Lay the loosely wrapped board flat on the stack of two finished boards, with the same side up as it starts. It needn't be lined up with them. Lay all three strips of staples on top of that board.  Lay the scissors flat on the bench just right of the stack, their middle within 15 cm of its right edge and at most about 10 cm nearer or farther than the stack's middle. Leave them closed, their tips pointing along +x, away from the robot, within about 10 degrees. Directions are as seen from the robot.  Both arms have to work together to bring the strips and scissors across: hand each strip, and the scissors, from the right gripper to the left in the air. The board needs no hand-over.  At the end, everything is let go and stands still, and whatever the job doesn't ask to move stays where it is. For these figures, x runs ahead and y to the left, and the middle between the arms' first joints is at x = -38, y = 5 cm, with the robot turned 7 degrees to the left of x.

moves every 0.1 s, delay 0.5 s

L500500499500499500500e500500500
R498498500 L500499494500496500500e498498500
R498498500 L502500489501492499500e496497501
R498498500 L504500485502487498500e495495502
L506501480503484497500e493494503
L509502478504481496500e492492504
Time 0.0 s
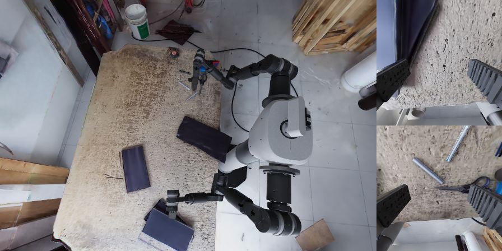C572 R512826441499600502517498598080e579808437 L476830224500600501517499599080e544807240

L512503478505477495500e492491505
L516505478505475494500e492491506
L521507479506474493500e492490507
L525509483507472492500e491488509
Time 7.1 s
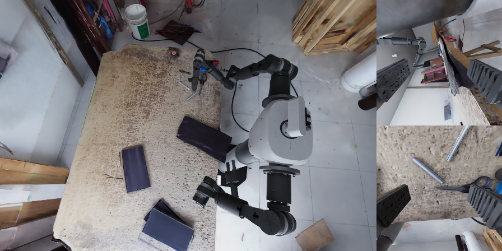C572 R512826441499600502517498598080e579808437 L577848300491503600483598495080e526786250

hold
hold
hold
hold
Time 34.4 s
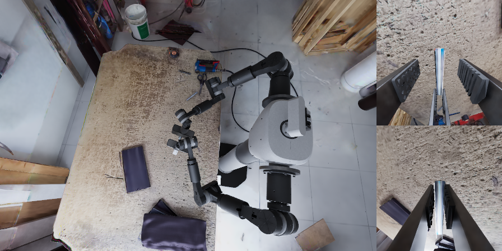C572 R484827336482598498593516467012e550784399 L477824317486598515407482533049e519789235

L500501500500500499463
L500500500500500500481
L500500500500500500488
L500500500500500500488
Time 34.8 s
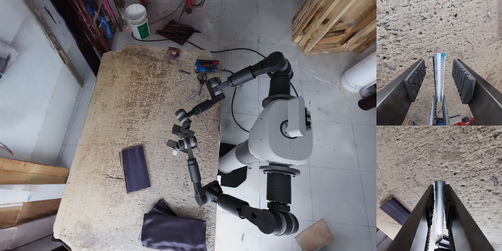C572 R484827336482598498593516467012e550784399 L477827317486598514407482533036e520790235

L500499500500500500488
R500500500499500500520
R500500500499500500520
R500500501500500500510
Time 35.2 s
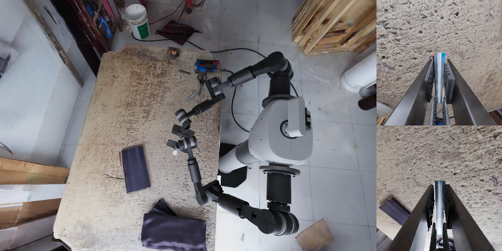C572 R484828336482598498593516467013e550784399 L477827317486598514407482533012e521791236

R500499500
R501495502500500500504 L500496499
R503491504 L500491497
R503489505500500500507 L500489496
R503489505500500501506 L500490496
R503490505500500501506 L500490496
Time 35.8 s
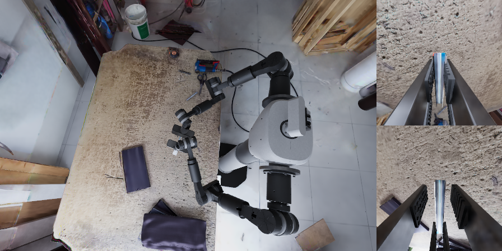C572 R484827336482598498593516467032e550784399 L477827317486598514407482533012e521791236

R503490505500500500505 L500489496
R501494503 L500493498
R499498501
hold
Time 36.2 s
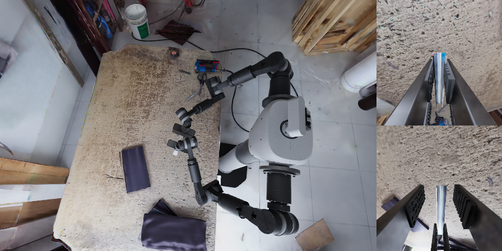C572 R485823338482598498593517467041e549783400 L478824316487598514407483534012e520790236

hold
L496501496e500500498
L487503484499499500490e500501493
L475505468498499499490e499503487
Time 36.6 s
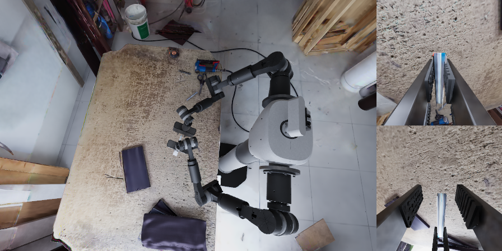C572 R486821339482598498593517467045e549783402 L478821315487598514407483534012e520790235

L465507452498498498490e499503481
L459509436497497497490e499504475
L457510422497496497490e500504471
L458511409497495496490e501505468
L463512398497496495490e503504466
